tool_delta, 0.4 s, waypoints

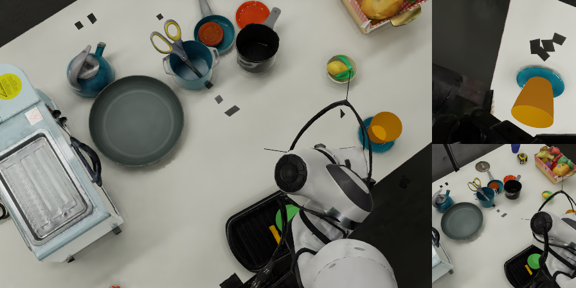R 319 1138 223, 55 81 21, -70 32 64, 88. Camera 1281, 0 97 23, 100 0 0

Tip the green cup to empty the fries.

R558504442499540451500
